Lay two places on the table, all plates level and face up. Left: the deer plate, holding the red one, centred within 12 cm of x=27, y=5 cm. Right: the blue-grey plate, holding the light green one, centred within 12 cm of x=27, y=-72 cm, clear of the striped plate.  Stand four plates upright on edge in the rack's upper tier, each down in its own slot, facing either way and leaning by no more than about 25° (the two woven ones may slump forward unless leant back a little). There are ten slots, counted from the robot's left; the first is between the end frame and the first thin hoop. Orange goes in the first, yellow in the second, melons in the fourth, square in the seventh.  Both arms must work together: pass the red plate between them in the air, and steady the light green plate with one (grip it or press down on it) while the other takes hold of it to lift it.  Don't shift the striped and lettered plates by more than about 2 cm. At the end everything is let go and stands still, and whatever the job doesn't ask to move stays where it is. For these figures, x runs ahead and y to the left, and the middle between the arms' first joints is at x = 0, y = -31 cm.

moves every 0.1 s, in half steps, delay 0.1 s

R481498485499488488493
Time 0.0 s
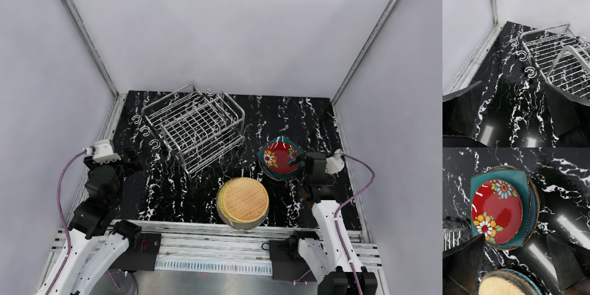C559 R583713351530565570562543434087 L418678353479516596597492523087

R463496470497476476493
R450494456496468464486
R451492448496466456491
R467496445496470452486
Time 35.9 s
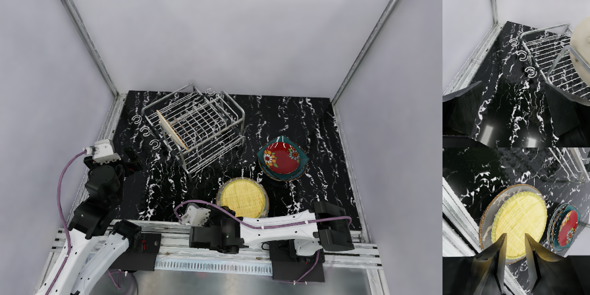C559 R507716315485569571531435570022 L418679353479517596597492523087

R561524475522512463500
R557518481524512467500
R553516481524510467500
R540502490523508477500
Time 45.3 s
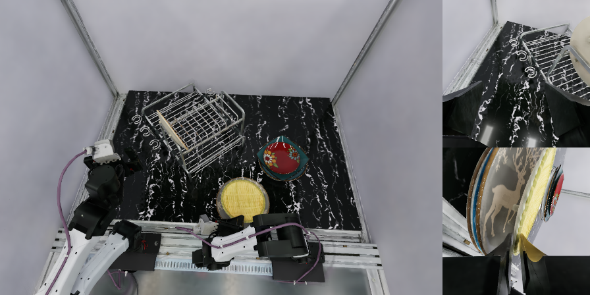C559 R522732314520550584517413547006 L418679353479517596597492523087

R509440516519484479495
R509440518519484479495
R509442520519486479495
R509446524521486477495
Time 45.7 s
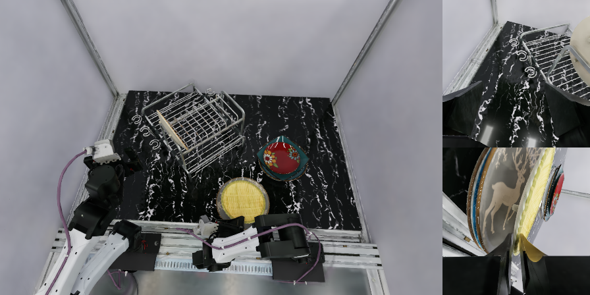C559 R523731313519551584517414548006 L418679353479517596597492523087

R507452524519488479495
R505460524519488481495
R501466522517488485495
R497472518516490489495
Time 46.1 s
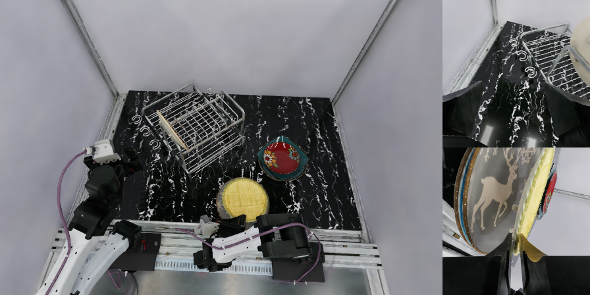C559 R524727314521547586511412546006 L418679353479517596597492523087

R495480514512492495495
R494488510510494498495
R496496506506496502495
hold
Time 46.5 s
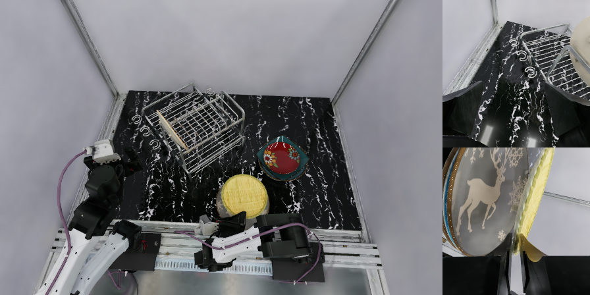C559 R523724315519542589506409541006 L418679353479517596597492523087

R500504500
R502506498
R502506498
R502506498
R502506498
R502506498
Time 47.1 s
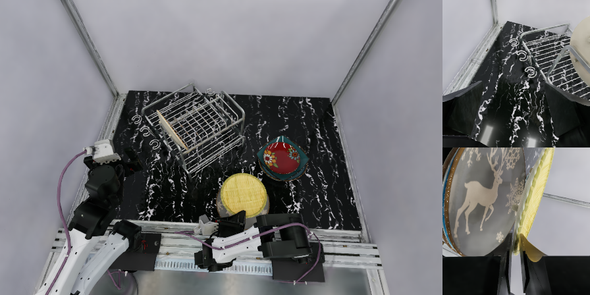C559 R523724316518540590506409540006 L418679353479517596597492523087

R502506498
R504504498
R502504498
hold
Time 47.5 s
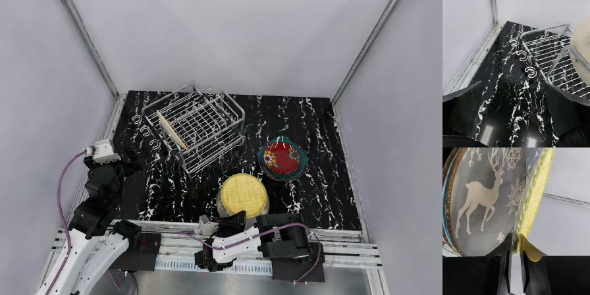C559 R523724316518541590506409540006 L418679353479517596597492523087

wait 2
R492474506494498510495
R483448515491496522495
R477428523489494531495
R473416527488492533495 L520506495496506510490
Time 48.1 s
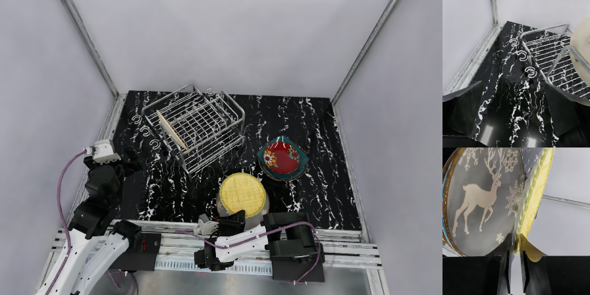C559 R522720316513543589512410542006 L418679353479517596597492523087

R471416529489490531495 L540512490495512520490
R467426526489490527495 L549516486493516526493
R461424522489488531495 L543524484490512535490
R455418520488488535495 L535532482488508541490
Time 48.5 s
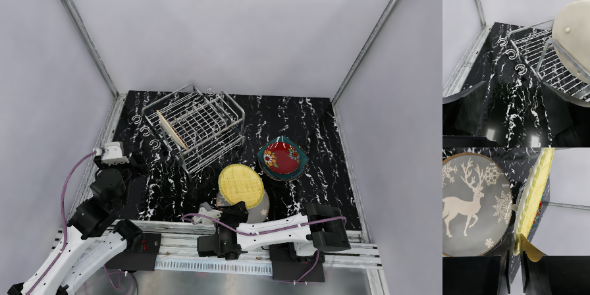C559 R521708320503548587526415546006 L427678352489515598599497511076

R457426518488488535495 L527534485488504541493
R455420518488488539495 L531534483488508543489
R453416518490486541495 L529536481490506543490
R453424516490488539495 L525532483490506541493
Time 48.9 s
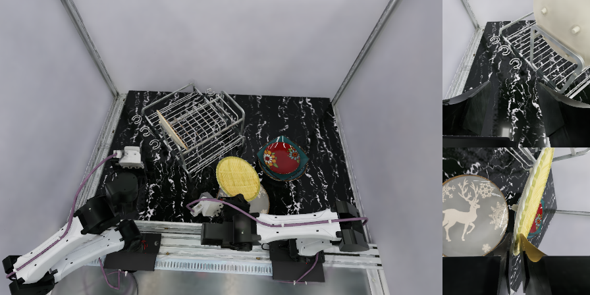C559 R519697323491552585537422551006 L436681349497518598599512501062

R451416518492486542495 L531532481492510540490
R449410520490486547495 L529530479492510540490
R451416520492486544495 L525524479496510534493
R447406527492486548495 L531524477496512534490
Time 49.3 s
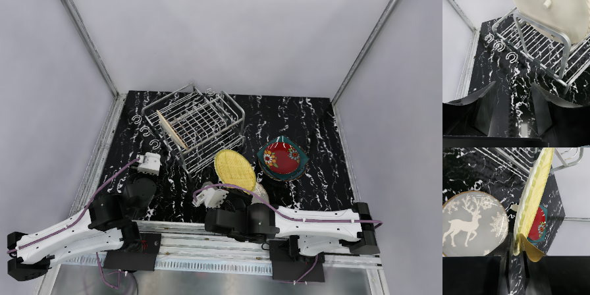C559 R517687326480553583546431555006 L444686346503523597595529490049

R443402531494484550495 L529520479498512532490
R443404531494484550495 L529518479497512528492
R440398537494482552495 L531516477497514528489
R436392539495480554495 L531512475499514526490
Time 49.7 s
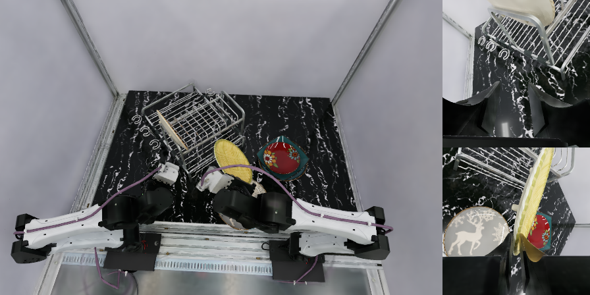C559 R516677330471552580556441558006 L451691343510528596587544478038

R434388543497480556495 L531510475501514526493
R432386549499478558495 L531512473501514526490
R428384551499474558495 L531514473501514526490
R428384553499474558495 L531512473503516524493
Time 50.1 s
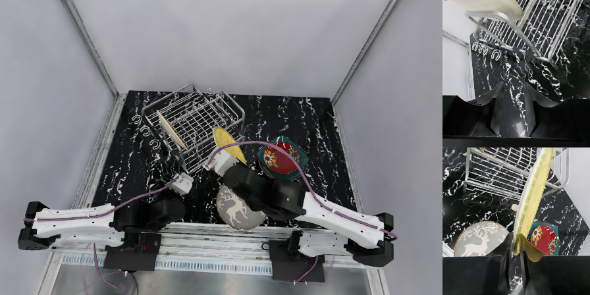C559 R514668337461550577564454562006 L459696338517532593576555467024

R421382560499472560495 L533512470503518524494
R413388564501468562495 L535514468503518526495
R411400560501468556495 L531512471503518524500
R409402564501466560495 L538518464503520528500
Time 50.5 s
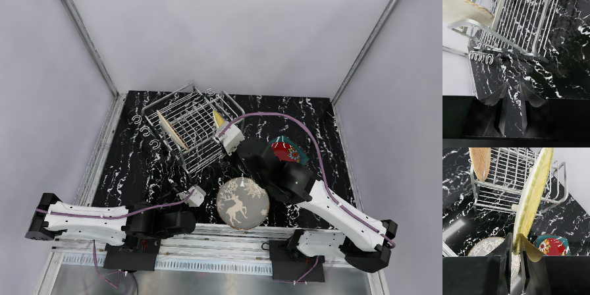C559 R512659347450546574570470566006 L466700333524536590563565458015

R403394567499464566495 L544520460501524530500
R412398554503466562495 L536514466501520524500
R413404558503466564495 L540520464501524528500
R410410554503464568495 L544524460501526530500
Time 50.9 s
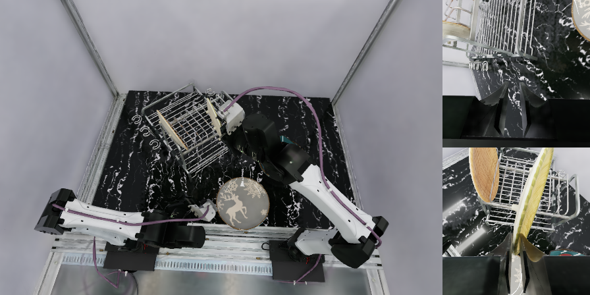C559 R506657357439543567570488571006 L473705327529539587549572451015

R418410544507468560495 L538516466501524526500
R418418546505468562495 L548522462501526528500
R418426544503468564495 L552524459501528528500
R426424536507470560495 L546516464501524522500
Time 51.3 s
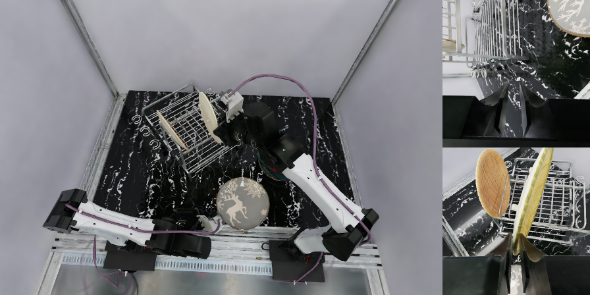C559 R500657363429536560566508575006 L479710322534544583532578446015

R428442539505470560495 L552526461501526526500
R428458537501468558495 L556528461499528528500
R435456529504470552495 L551520468501524524500
R449448520510474542495 L556528463501528528500
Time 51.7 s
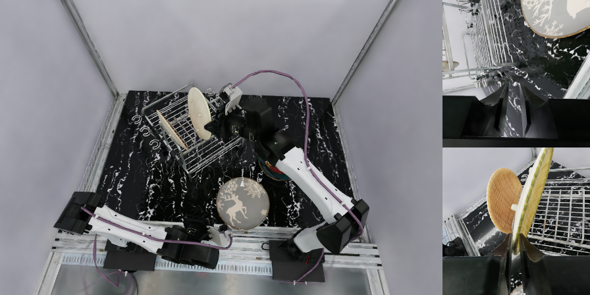C559 R493659369419527553559527576006 L486715316537549579514581443015

R462436508518480533495 L558532461501530530500
R472424501523482529495 L552524465501526524500
R476428503525484525495 L554530465499526526500
R480436501525484521495 L551528470499526526500
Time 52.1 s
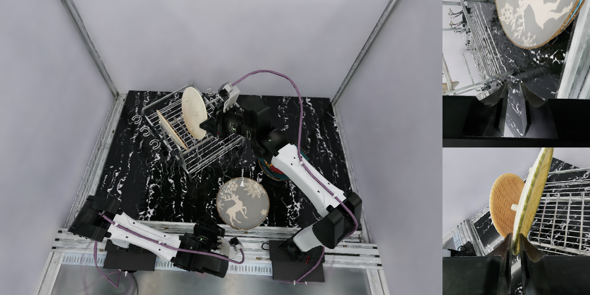C559 R490660370416522550555535576006 L494722311539555574495582442015

R482440501523484519495 L553528469501526526500
R482444503523486517495 L539520476501520520500
R486452505521490515495 L533516478501518516500
R488458505519494513495 L529510483501516514500
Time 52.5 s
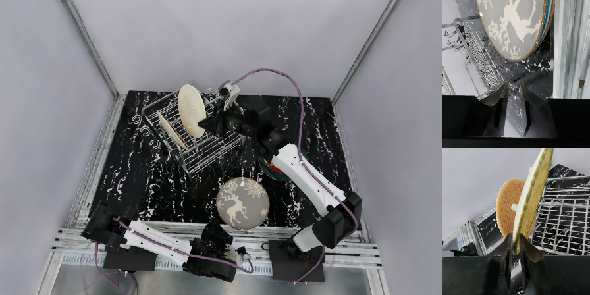C559 R488657370413517547550534580006 L500727308540560570480580443015

R490464504514496509495 L531510483501514512500
R494470504512498507495 L527512485503514512500
R498480506508500504495 L523510485503512512500
R500486506506502502495 L519506487502512510500
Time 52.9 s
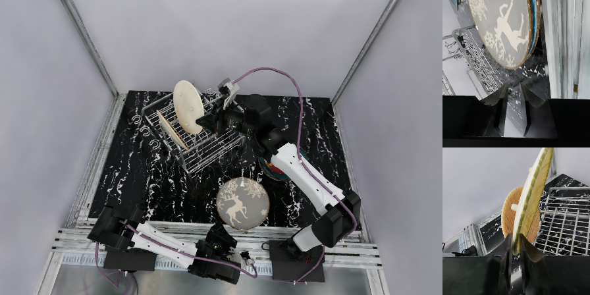C559 R487654370411511545546532583006 L504730306540562567473578444015

R502490504 L521504487500510510500
R502492502 L519504487500510510500
R502494502 L518504489500508508500
R502496502 L512502491502508508500
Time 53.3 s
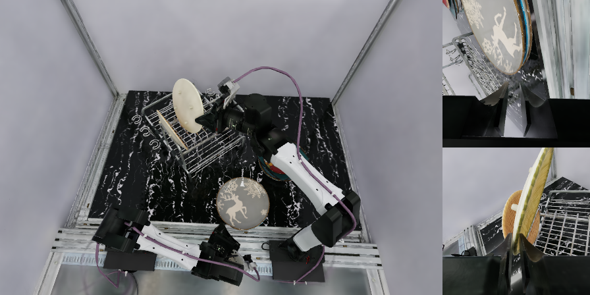C559 R487653371411510545545531583006 L506731304540564566468577445015

L506498494502506506500
L506496496
L506494496
R502504500 L506494496
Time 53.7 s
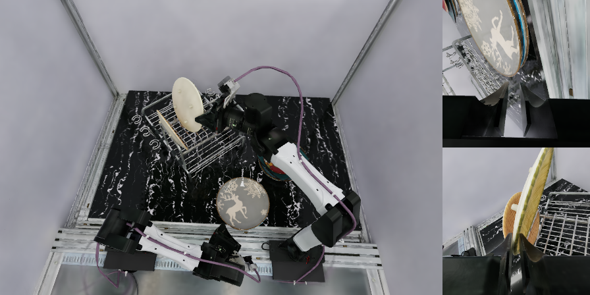C559 R487652371411509545545530584006 L507732304540565565465576445015

R502504500 L504496496
hold
hold
hold
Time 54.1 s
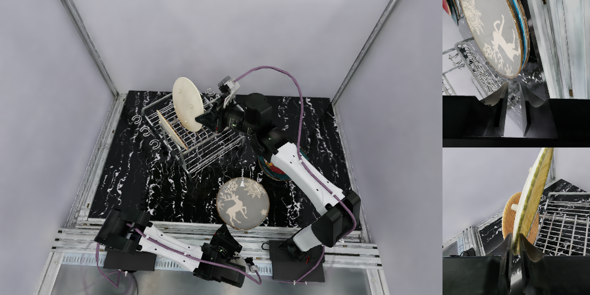C559 R487652371411509545546530584006 L508731303541564564465576446015

hold
R500504498
hold
hold
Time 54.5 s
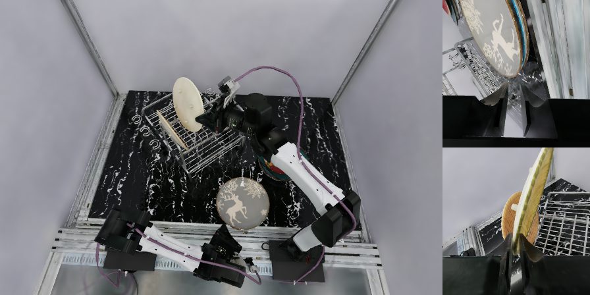C559 R487652371411510546546530583006 L507731303541565565464576446015

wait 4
R494510502 L508508506
R488522507 L517520511
R484532511 L525528515
R481544515502500502495 L533532516
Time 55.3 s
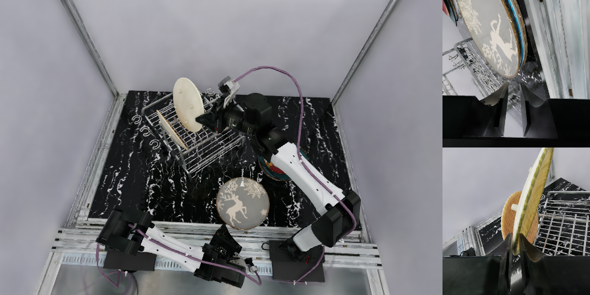C559 R487652371412510546547530583006 L508733303540565565462576447015

R479554515 L531524521498498494500
R479558515 L529518521498498492500
R480554511 L523508513496498492500
R484548507 L518504509496500492500
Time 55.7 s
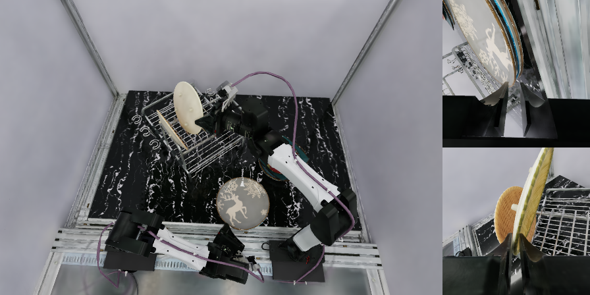C559 R486659373412511546547531583006 L510737306539564566461576448015

R488546505 L512502505496500494500
R488548505 L510500506496498494500
R490548504 L506502506498498494500
R492546504 L506502506
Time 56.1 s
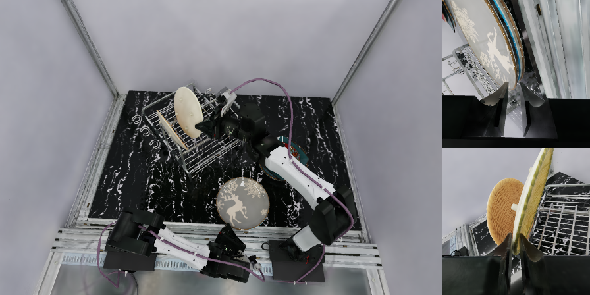C559 R485666373412511546547531583006 L511738306540564565462577448015

R492548502 L506502506
R492552502 L502502504
R492560502
R492564502
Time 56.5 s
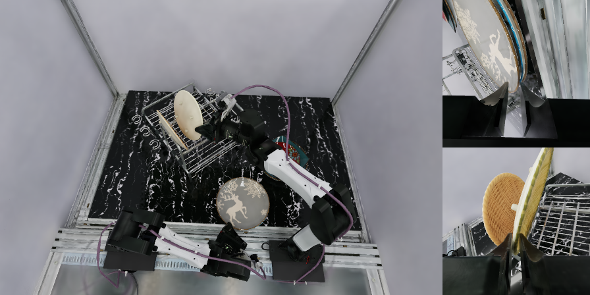C559 R485670373411508546546530584006 L513737307541564565465577447015

R490566500 L496502500
R490568500 L496502500
R490564500502502494495 L496502500
R492560498504502492495 L496502500
